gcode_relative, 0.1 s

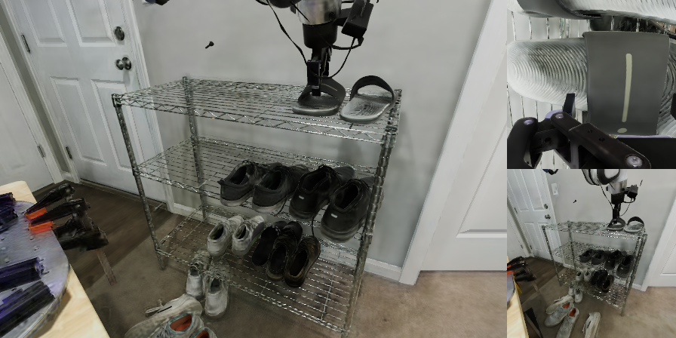R 765 -209 205, 37 11 -92, -87 -31 -39, 88. Camera 127 -579 342, 63 62 -47, 69 -72 -3

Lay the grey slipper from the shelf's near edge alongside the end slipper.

G91 G1 X-6.5 Y-2.1 Z16.8 A0.0 B0.0 C0.0 S87.2
